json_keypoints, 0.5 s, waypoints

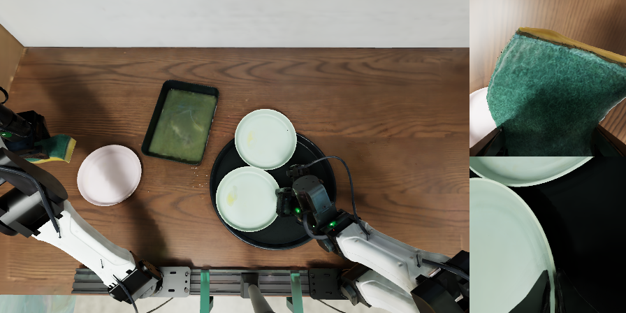R 233 -87 24, 49 39 -78, 15 -92 -36, 6. L 323 534 134, -3 -2 -100, 98 22 -3, 53. Camera 63 36 789, 34 1 -94, 1 -100 0
{"right": {"points": [173.7, -133.0, 117.6, 231.0, -74.5, 28.9, 235.1, -98.6, 19.5]}, "left": {"points": [326.5, 536.1, 253.6, 358.5, 541.9, 132.4, 287.0, 526.1, 135.0]}}

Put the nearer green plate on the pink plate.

{"right": {"points": [173.4, -133.2, 117.3, 232.0, -78.4, 27.5, 234.9, -96.8, 20.3]}, "left": {"points": [326.4, 536.0, 253.2, 352.9, 540.5, 132.2, 292.1, 527.1, 134.4]}}
